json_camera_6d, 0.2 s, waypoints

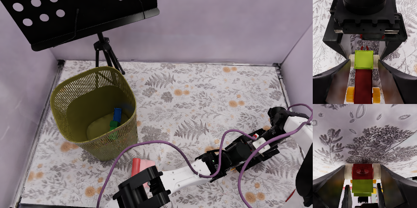R 368 204 864, -23 57 79, 43 79 -45, 61. L 345 195 825, 79 -13 60, 45 78 -43, 48. Camera 873, -1 -48 -87
{"right": {"position": [0.368, 0.204, 0.864], "rotation": [0.874, -0.233, 0.426, 0.427, 0.785, -0.448], "gripper": 0.061}, "left": {"position": [0.345, 0.195, 0.825], "rotation": [0.414, -0.611, -0.675, 0.451, 0.782, -0.430], "gripper": 0.048}}

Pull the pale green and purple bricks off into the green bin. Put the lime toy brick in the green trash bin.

{"right": {"position": [0.369, 0.204, 0.864], "rotation": [0.874, -0.234, 0.426, 0.429, 0.784, -0.449], "gripper": 0.020}, "left": {"position": [0.345, 0.195, 0.825], "rotation": [0.414, -0.611, -0.675, 0.451, 0.782, -0.430], "gripper": 0.005}}
